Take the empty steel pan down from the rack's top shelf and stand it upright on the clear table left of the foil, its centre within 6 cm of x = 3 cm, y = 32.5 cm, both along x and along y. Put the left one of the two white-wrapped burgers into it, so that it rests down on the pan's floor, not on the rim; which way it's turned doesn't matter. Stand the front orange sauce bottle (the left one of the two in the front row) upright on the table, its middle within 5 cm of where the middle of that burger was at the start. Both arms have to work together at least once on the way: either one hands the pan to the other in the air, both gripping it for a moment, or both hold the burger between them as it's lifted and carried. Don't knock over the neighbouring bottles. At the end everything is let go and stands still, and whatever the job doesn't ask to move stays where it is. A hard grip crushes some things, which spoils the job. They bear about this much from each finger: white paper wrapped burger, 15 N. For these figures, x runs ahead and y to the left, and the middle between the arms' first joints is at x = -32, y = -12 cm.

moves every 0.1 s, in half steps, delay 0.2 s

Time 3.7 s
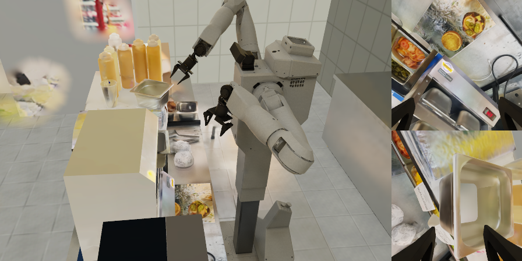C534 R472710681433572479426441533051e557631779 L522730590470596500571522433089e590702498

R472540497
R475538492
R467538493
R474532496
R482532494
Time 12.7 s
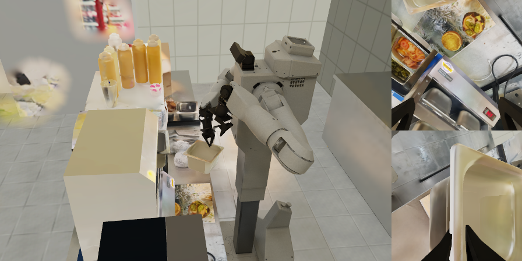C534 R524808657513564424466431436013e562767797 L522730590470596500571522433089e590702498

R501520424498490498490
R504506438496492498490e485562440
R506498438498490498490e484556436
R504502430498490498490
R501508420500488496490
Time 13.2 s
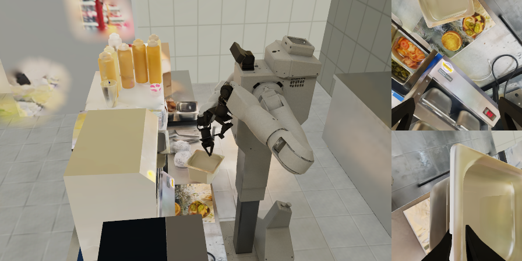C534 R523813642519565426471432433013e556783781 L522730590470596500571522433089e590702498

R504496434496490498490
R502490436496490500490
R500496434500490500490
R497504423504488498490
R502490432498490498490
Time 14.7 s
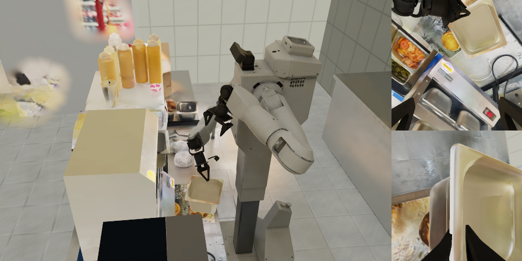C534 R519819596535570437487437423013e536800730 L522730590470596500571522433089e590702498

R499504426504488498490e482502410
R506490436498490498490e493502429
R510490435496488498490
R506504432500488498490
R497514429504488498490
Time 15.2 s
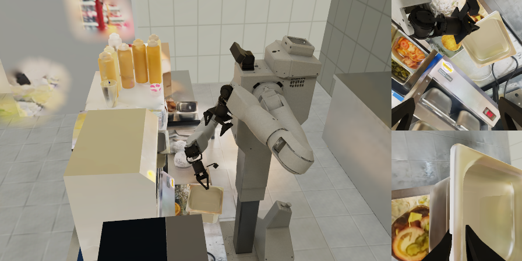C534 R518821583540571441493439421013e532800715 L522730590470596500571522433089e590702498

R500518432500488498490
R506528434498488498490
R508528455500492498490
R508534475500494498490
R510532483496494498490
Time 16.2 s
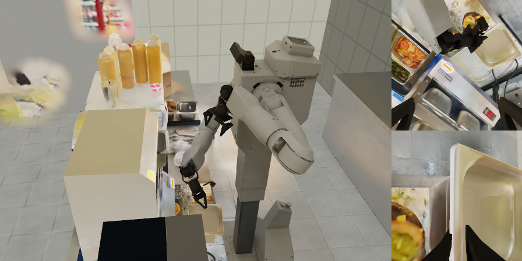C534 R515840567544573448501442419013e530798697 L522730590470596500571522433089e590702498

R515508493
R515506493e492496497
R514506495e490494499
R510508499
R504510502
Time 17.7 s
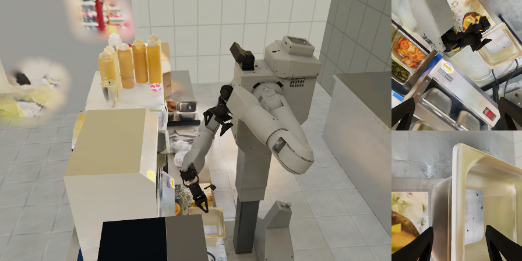C534 R516843566546572447500441420055e529798697 L522730590470596500571522433089e590702498

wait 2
R495492506
R491486509
R482472524 L500512502502502500500
R470462539 L500526502504504500500
R462464559504504504500 L502548504506508503494
R463470571507506507500 L505564507510510501494
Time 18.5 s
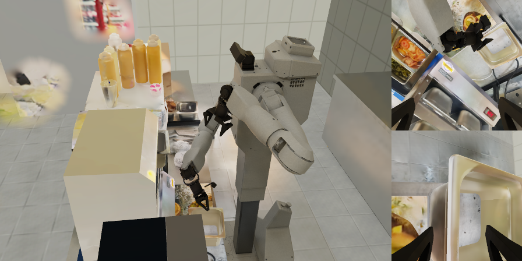C534 R516837569547571447501440420055e528797700 L521731590469595500570523432089e591706498

R476478564506506505500 L507562507510510501500
R482484567506506503500 L507566507510510501494
R485488571508506505500 L505570509510512503494
R487488577510506505500 L507578509512512499500
R486492559508506503500 L508556505510508499500
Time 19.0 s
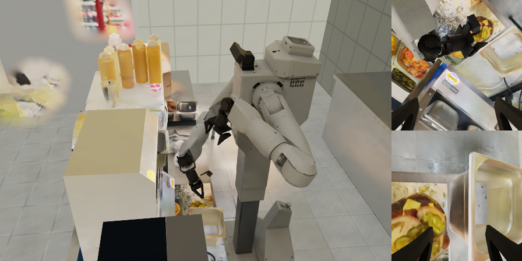C534 R510830586542576450500445417055e525796714 L522749591467594511561530427077e600724500

R486492559506506503500 L508556505510508501493
R488490567508506505500 L503566506510510503493e556552519
R489484573508506505500 L507578509512512501500e564552524
R488496561508506505500 L511564507508508497500
R488496561508506505500e514500547 L512562505508506497494
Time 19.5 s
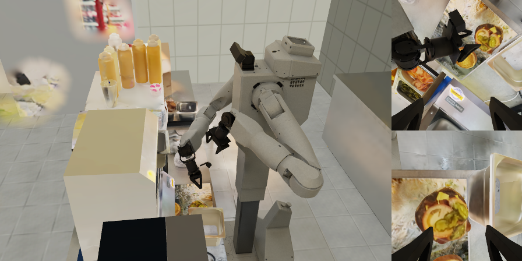C534 R508827601537580452498450414055e526795727 L523764593466592522553537424070e612739504

R492492568508506503500e517500552 L504564504510510503494e553560533
R495486574508508503500 L502576504510512503500e562568542
R492496560508506503500 L508558505510506499500
R488498563508506503500 L500550504510506501495
R490492569508508505500 L498558504508510503495
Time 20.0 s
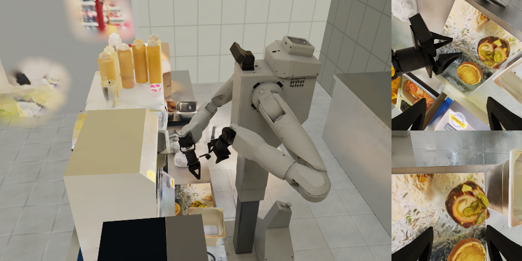C534 R506824615532584456496455411055e527793738 L524779595468590530547543423064e623749510

R493484576508508505500 L505574509508512501500e544552542
R490494563508506503500 L506554503506506499500e538558546
R490498561508506503500 L493540509508504503500
R494496568510508505500 L485540513504508504500
R497490576509508507500 L488548519502512502500
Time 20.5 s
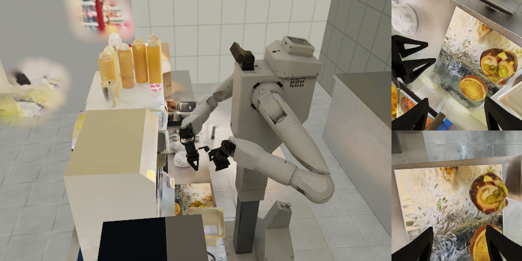C534 R503822629527587459493460409055e529789752 L524791597469587538540548422059e630758517

R492498586513512509500 L482538520498510500500e464518497
R492504588513514509500 L474528526496508502500e446522493
R498504568511512507500 L470516523496506502500
R502508568511512509500 L464516525494506503500
R499508574513516513500 L461516529494508503500
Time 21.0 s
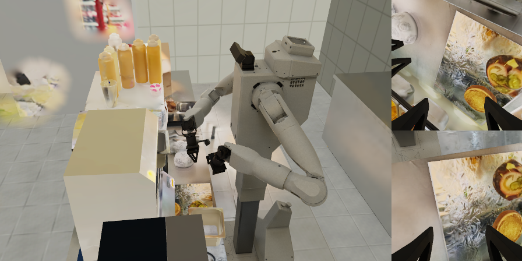C534 R502820647518592465488467406055e533784765 L521801604473587541533549419059e624763518

R505506557509512509500 L468512525496506504500
R502510564511514509500 L463514531496508502500e446550523
R499510570513516511500 L460516536496508502500
R505506553509512509500e518470544 L465512529496506504500
R502510562511512509500e520466548 L463512533496506504500e453552534
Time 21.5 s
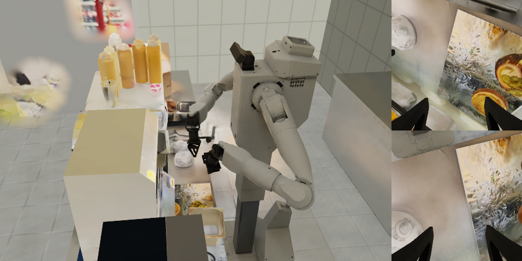C534 R502821661505596473480475405055e539779776 L516806610476589539528545415059e612771521

R497508572513514511500 L464516537496508502500
R499500558509512509500 L471512531498506502500
R502508562511514509500 L467508531498506504500
R501510570513516513500 L467516535494508501500
R505506555509512509500 L475516532496508500500
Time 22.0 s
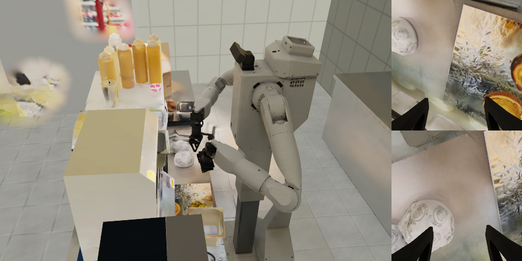C534 R502823676495598482471482406055e544772787 L509810617477590536523541412059e602782529

R504508565511512507500 L464508539498510504500
R501508572513516511500 L462514543491516505500
R505506557509512509500 L472512540494514503500
R504508561511512509500 L461502549495518506500
R500506566511514511500 L457508550489526507500e418510522
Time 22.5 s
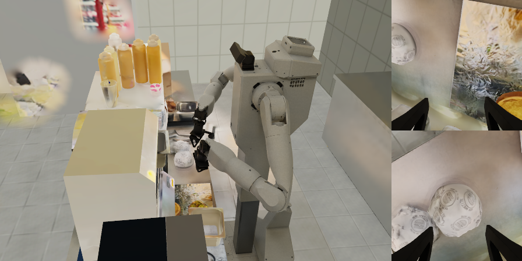C534 R503824691485599493463487408055e550765795 L503816627481592534513536408059e591789536

R505506555509512509500 L465508547491522507500e423498509
R507506551509510507500 L455502550491524509500e416496514
R502506544507510507500 L451506552487528509500
R505504533506506505500 L456502546491522509500
R504504524504504502500 L459502556493522507500e416488520
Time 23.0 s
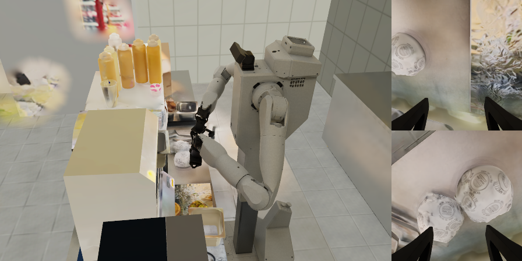C534 R503825703476597502454491412055e556759801 L494820639483595528489526404059e574791542

R503502516502504502500 L464510559491528507500e404478515
R501502510 L463510551489528507500e405470509
R499500506 L445504549487528511500e399472523
L445500555487528511500e403476533
L457502556489526509500e414478534
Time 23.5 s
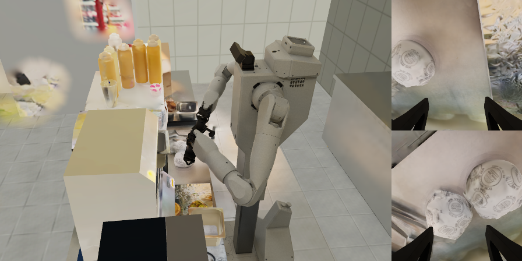C534 R503826706476597504453492412055e557757802 L488823650484596524469518407059e557790548

L470496537495514506500
L474494524497510506500
L482504520496512504500e450468501
L484506521496512502500e440458496
L482498522496510504500e440454498
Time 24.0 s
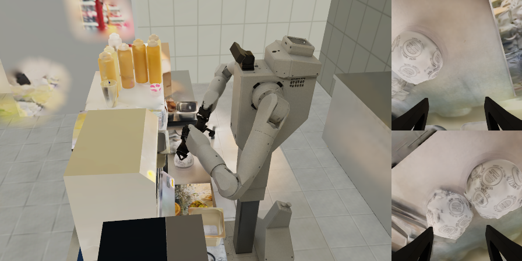C534 R503826706475597504453492412055e557756803 L483825657483596521457512410059e544785552

L469486511495504506500
L477490510497504506500
L493498509e464466495
L501506510498504500500e459456490
L491500507498504502500e454454494
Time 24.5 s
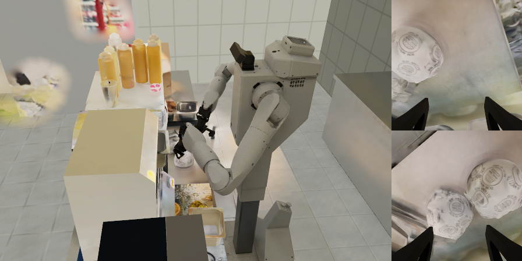C534 R503826706475597504453492412055e557756803 L482826663484597521451510414059e534777552

L468486503497502506500
L478490502498504504500
L494500503e478474498
L505504507e482480496
L498496502
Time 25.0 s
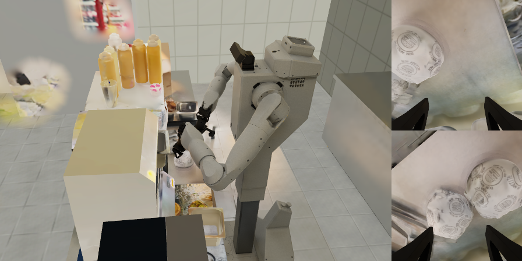C534 R503826706475597504453492412055e557756803 L480826663484597519448509415059e528772551

L488488501
L494496499
hold
hold
hold
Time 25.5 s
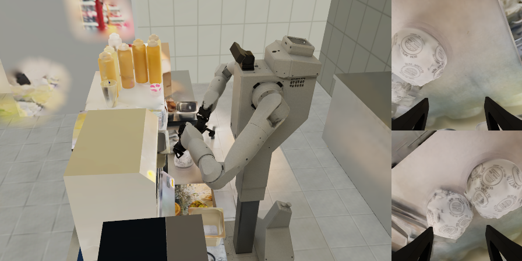C534 R503826706475597504453492412055e557756803 L479825663484597520448508415059e527770551

hold
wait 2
R498506500500500504500 L498504504504502500492
R498510500497500508500 L495508508508504501492
R496522500495502512485 L491522513514510497484e487476489
R494532503492502517485 L490532517520516496489e483468486
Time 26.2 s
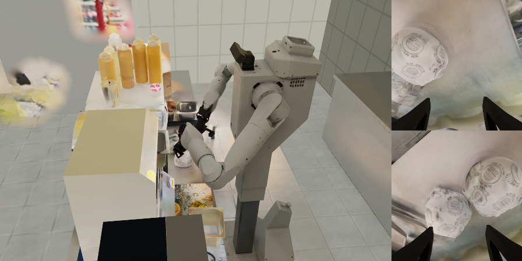C534 R502826705472596503453489412055e558756803 L478825665483596523447510416051e526770551

R492542503488502523477 L477538514524518498479
R493548509488504525486 L459532514528518501485
R493554511490504523479 L472548516526518498478e490486499
R493556507490504521487 L480554520526518496487e483486506
R494564503492502517490 L483564512518514498490
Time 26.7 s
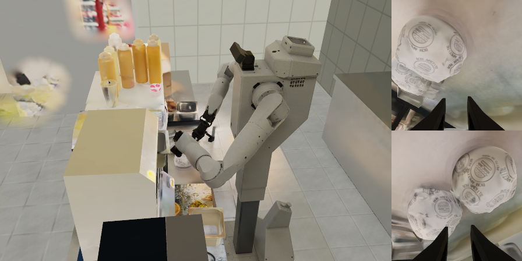C534 R498836705450586493456467416014e564757804 L476837672494586550433533434013e525767551

R494574501495502512500 L466558515516508501500
R494578495 L487568515508506499500
R493578493 L499576510
R493552491e512538479 L503554506e516536524
R491544487e510538479 L509544513e520538522
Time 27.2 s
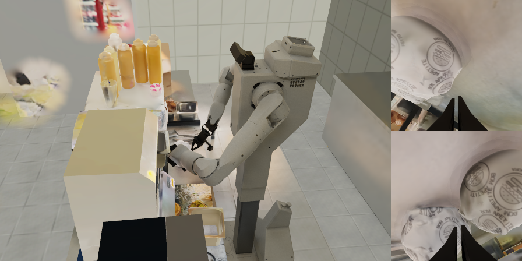C534 R495853706443582491458462418004e568763801 L470852674497582557429538441004e524769554

R494548483 L509548513
R492544479 L520542522
R484524476 L518524524
R484508474 L518510524e515524513
R480502476 L516504522e517524512
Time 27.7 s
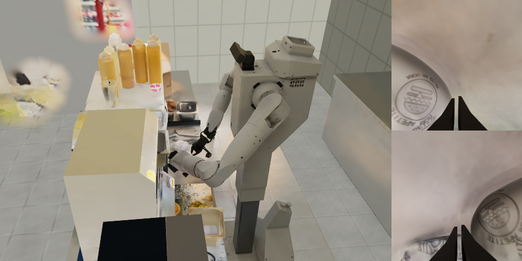C534 R494861704444582491457462418004e568770797 L472860677498582557430539441004e526775559

R484500482 L518504518
R484498482 L519502516
R488496483 L517500514
R488494483 L515500511
R489494485 L515500511
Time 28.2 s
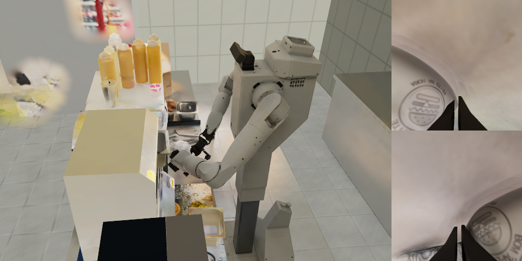C534 R493863702445583493456464418004e567773794 L472861678495582556430537440004e528778560

R489492487 L515500511
R493484489 L515492511
R495478491 L517482512
R497464494 L517468512
R496450496 L515454511506502497500
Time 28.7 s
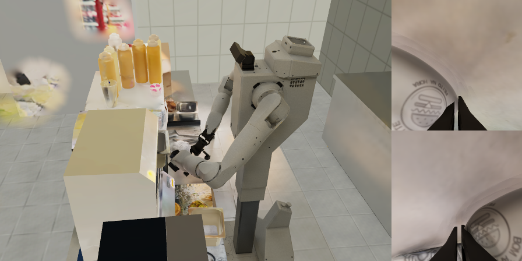C534 R493862701446584492456464418004e566772795 L473860678495583555429536439003e528777560

R492450495497500506500 L513454511506502497500
R488456497497500506500 L511458513
R488472497 L511474513
R490482497 L511484515
R492488497 L511490513
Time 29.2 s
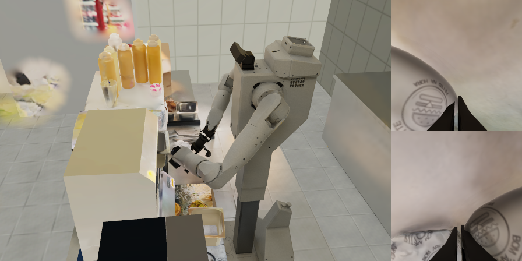C534 R494855701445583492457464418004e566770796 L474854678495583555429536439003e528776558

R490488497 L511490513
R490488497 L511490513
R490488497 L509490513
R490490497 L509492511
R492492497 L507492509
R492494497 L507494509
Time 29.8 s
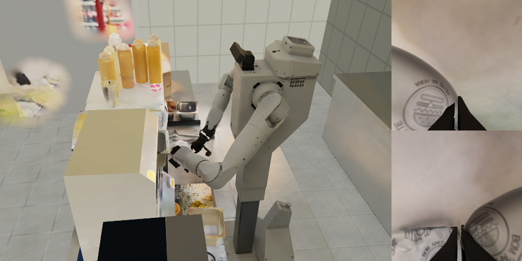C534 R493855701445583492457464418004e566770797 L474853678495583556430537439003e528776557

R492494497 L509496509
R494496497 L507496509
R494496497 L509496509
R494496497 L509496509
R494494497 L509496509
R494496497 L507496509
R494496497 L509498509
R494496497 L507498509
R494496497 L507498507
R494496497 L507498507
R496496498 L507498507
R496496498 L507498507
R494496497 L507498507
R496496498 L507498507
R496496498 L505498507
R494496497 L507498507
R494498497 L507498507
R496496498 L505498507
R499490488498498502500 L512492499500500500500
R502484480498496502500 L517484490500498500500
R514466461498492502500 L531468471502494498500
R523454444498488500500 L544458454502492496500
R526454432496488500500 L550460442501492494500e531470429
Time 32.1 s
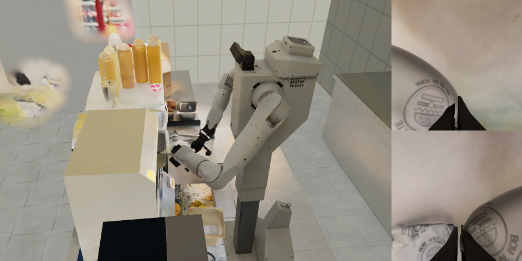C534 R495850698445583491459463417004e565770796 L476848675492583556431536437003e531774551

R523458428496488500500 L546466442501492494500e526464432
R516462431496488502500 L537466447500492498500
R509466428496488502506 L531470443500492498506
R511472425496490500506 L532478437500494496506
R511476423496490498505 L534484437501494494505
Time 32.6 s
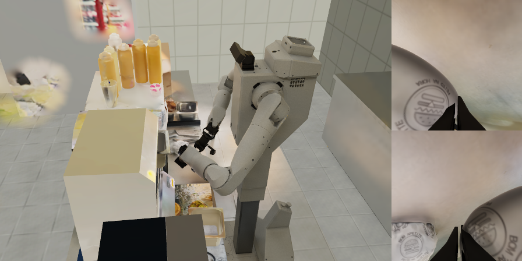C534 R500842684447584486465464414005e563775791 L483840659488583554437536431004e539768537

R509480421496490500507e492548453 L532486437501492494507
R505482422496488500507e493548449 L528488434501492494507
R510486417494490497505 L528492432499494494505
R512486415494490497507 L532492433501494494507
R508484416494490499507 L528490432501494494507
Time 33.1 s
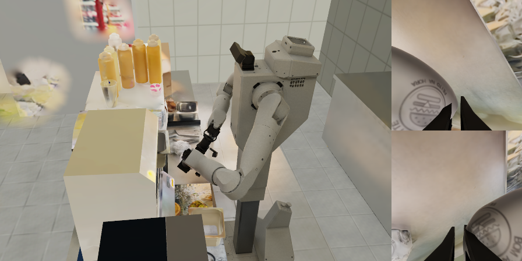C534 R503839668451586483470465411011e560784781 L487837641486585551444536425010e549760524

R506484416494488499505 L528490432501492494506
R506484416494488499507 L528490436501492494508
R508484416494490497507 L530490435501494494507
R508484416494490497506 L530488435501494492505
R508482414494490497508 L530488437501494492507
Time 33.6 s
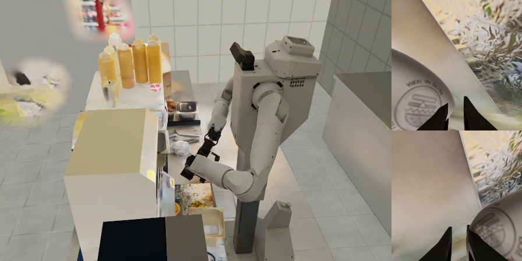C534 R505837652455587479475465410018e555793769 L491835622484586548451535420017e561752514

R508482416494490497507 L528488436501494494507
R510484415494488497505e490534431 L530488437501494494505
R512484415494488499507e492532431 L530488437503494494508
R512484415494490497507 L528488436503494494508
R516484415494490497505 L530488437501494494506
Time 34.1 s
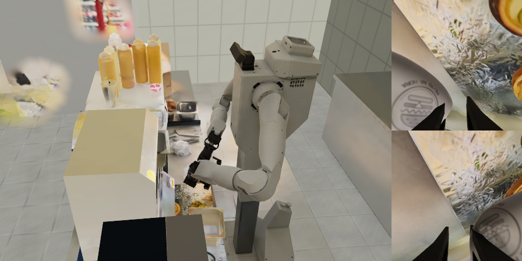C534 R507834636459588476481465408025e551799755 L494832604482588545458534416024e572742506

R514484415494490497508 L528488438501492494507
R514484415494488497508 L528488436501492494507
R514484413494488495505 L526488436501492494505
R514484413494488495507 L528488438501494494508
R516486413494490495507 L528490438501494494507
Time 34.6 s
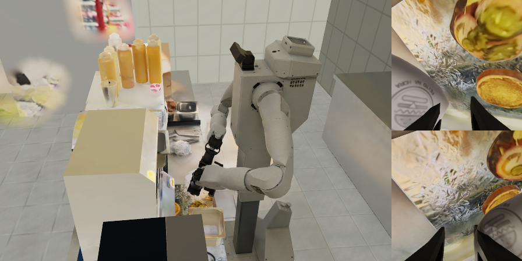C534 R508832622463589473485465407031e548803742 L498830587481589541465533412030e583733502

R518488413495488493506 L530492438501494492505
R520492413497488494508 L530494438501494490507
R520492413497488494507 L530496438501492490507
R522492414497488492505 L530496440501492490506
R522492414497488490507 L532494441501492492508
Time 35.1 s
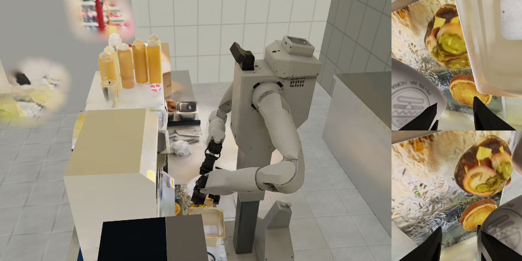C534 R511831604470591471490467406039e544805724 L503829567482592536474531409038e594724499

R524494414497488492507 L532496441501492490507
R526494414495488491506 L532496441501492490505
R522494440495492493500 L523498472503496492500
R522494440497492494507 L521496470501496494508
R525496430497490492507 L524498458501496492508
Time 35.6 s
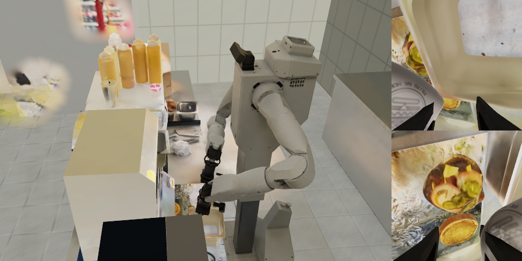C534 R513830590476592470493468406044e541805710 L508828551484593532482529406043e601718499

R528492412497488492505 L527496442501492492506
R526490434495490493500 L521496468503494494500
R526490440495490493507 L519496472503496494507
R526494440497490492507e484486456 L519498470503496494506
R526492434495490491505e480482452 L519498464503496494505
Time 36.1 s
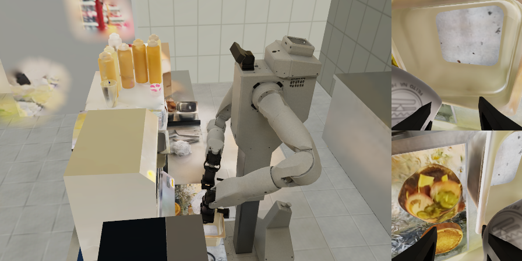C534 R514830580481594470496469405049e540804700 L512828540486595529488527405048e606714499

R524488440494490495500 L517494471503496494500
R524492454494492495500 L509496487
R524494460494494495505 L507498493502498496505e498486500
R524492460494494495505 L507496493502498498505e496486500
R524492460494494495500e484486478 L513500493
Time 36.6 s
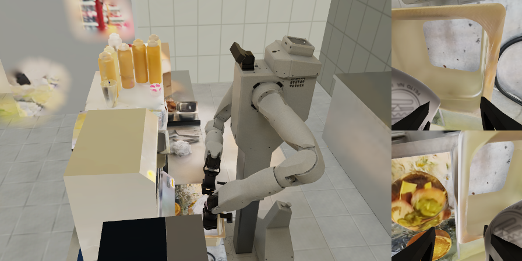C534 R515830573485594471498470405052e537801694 L515828531489596527492526404051e608712499

R528494462494492495500e480484482 L516502496505498494500
R521492466494494495500 L512500499504498496500
R519488468492494495500 L502496502
R521490468492494495500 L502496500504498498500
R521490468492494497500e487490485 L502496502
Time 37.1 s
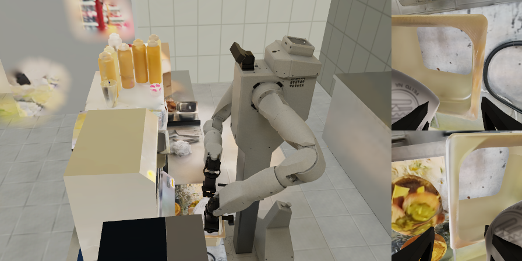C534 R516830569487595471500471404053e533799691 L517828527489596526494525403053e608710499

R523492470494496497500e483488486 L502496502
R519490474494496497500 L499494506
R520492478494496495500 L497494510
R522492478494496495500 L497496512
R522492480494496497500 L497496512
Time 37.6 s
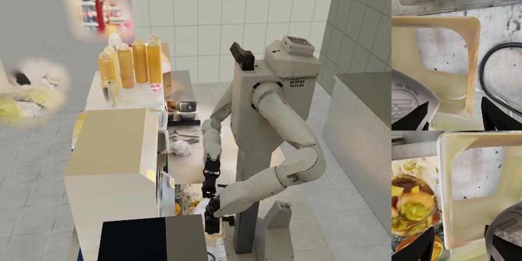C534 R516830567487595471500471404053e531797690 L517828525490596526496526403053e609710499

R522492480494496497500 L497496512
R522494480494496497500 L497496512
R522494480494496497500 L499496512
R522494480494496495500 L497496512
R522492480494496495500 L497496512
R522494480494496497500 L497496512
R522494480494496497500 L497496512
R522494480494496497500 L497496512
R522494480494496497500 L497496512
R524500480494494497500 L499504512
R524508482494494499500 L499510512504500504500
R523526486494494503500 L499528514503500508500
R525542488495494506500 L501544516503500510500
R527558490495496506500 L503560516503502508500
R527564492496496504500 L503568514503502506500
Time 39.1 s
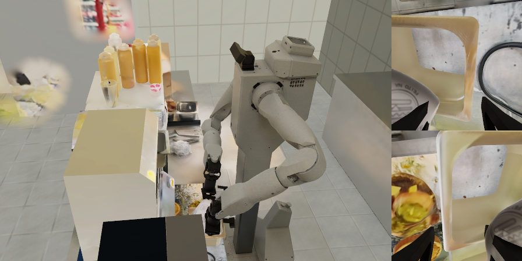C534 R515834567483594470503470405053e532798691 L517832525485595526495526403053e608711499

R527566492498496500500e514508503 L499566514502502504500
R525564490 L497564514
R521554490504498496500 L493554511496502502500
R521546490506500497500 L491546509494500501500
R525532488506498497500 L493534505
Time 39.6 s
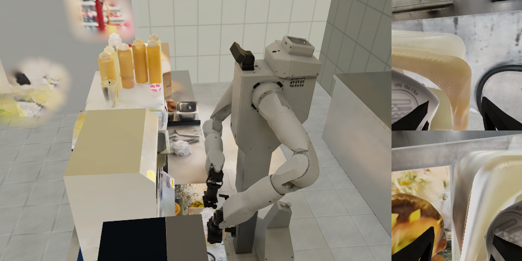C534 R516850568480594471504471404054e534799692 L519848526482595525495525403053e604717499

R529522489504498496500 L496526502496502502500
R529512493 L496516498
R529506495 L495508493494502501500
R526504496500496496500 L493502489494500501500
R526502500 L493500485490500501500
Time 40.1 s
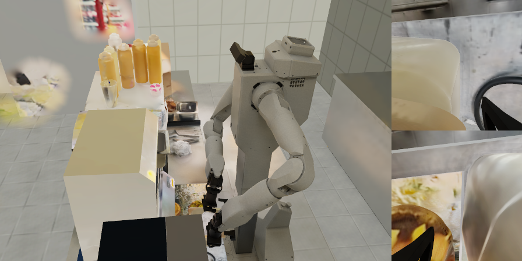C534 R515855569479595476503476403054e534799690 L519853526482596522495522403054e601721499

R526502502502498496500 L494500479488500501500
R526504506505498494500 L494500477488500501500
R525504508505498494500 L494496473488498501500
R525502512504498496500 L495494469488498501500
R523488512 L495480467488500501500
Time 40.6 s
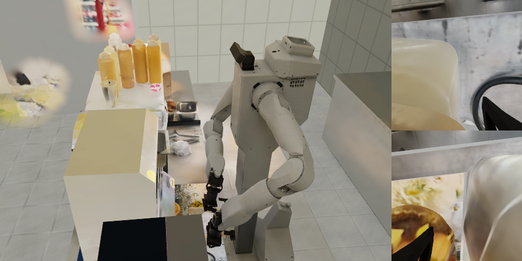C534 R516854570479595477503477403055e534799691 L519854526482597519496519402054e601721499

R521476514 L497466464490500501500
R517450512499498494500 L495438463490500499500
R513430507495498491500 L491414463490498499500
R511416507493498489500 L489398463488498497500
R514416505495498487500 L493396463489498493500
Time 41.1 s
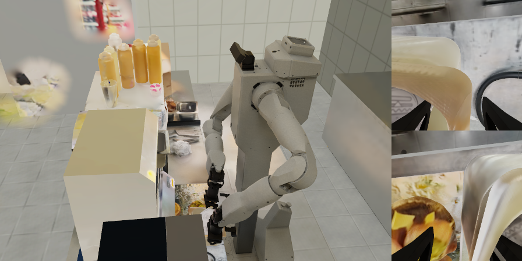C534 R518844571482595475503475403055e533799693 L520845527485597519496519402054e604717499

R516434505497496488500 L495414463487498493500
R514452505499496490500e478488502 L496432461484498495500e512454501
R515484507503498492500e484490504 L497466464486498499500e502468500
R511502509 L505486468488500497500e500476500
R511514511 L515500467490500495500
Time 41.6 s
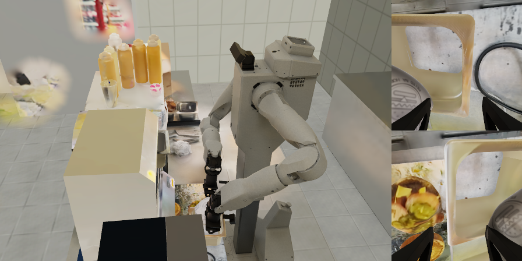C534 R518826571489594468502468405055e528797694 L516825526488598517497517401055e609708499

R515516511504498496500 L515504467490498497500
R513516509 L505500466490498499500
R509512507 L499496466490498501500
R508508503 L495496465488498501500
R505506507 L496496457486500501500
